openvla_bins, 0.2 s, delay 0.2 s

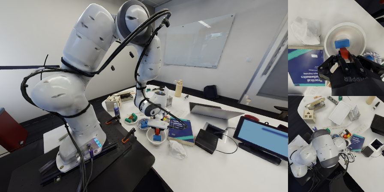R 108 286 693, 2 89 45, -96 -11 27, 29. Camera 631, -2 -89 -45

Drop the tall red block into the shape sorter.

116 89 119 127 124 127 0
